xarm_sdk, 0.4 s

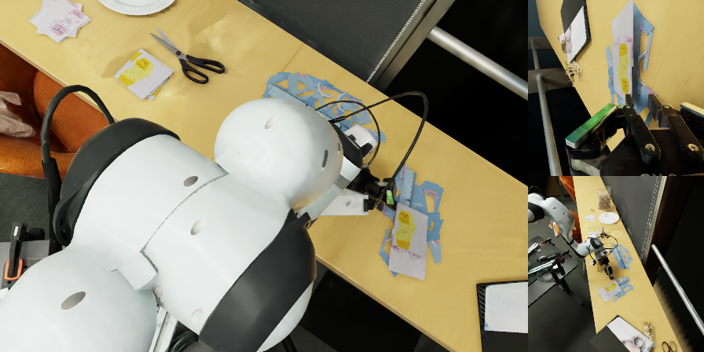R 390 -601 38, -29 -78 -56, 18 53 -83, 29. Camera 156 -197 852, 34 -16 -93, -5 -99 15
arm.set_servo_cartesian([389.8, -601.4, 38.5, -123.9, -0.4, 160.1])
arm.set_gripper_position(280)

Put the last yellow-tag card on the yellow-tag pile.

arm.set_servo_cartesian([378.2, -625.5, 32.9, -124.8, 0.0, 161.4])
arm.set_gripper_position(282)
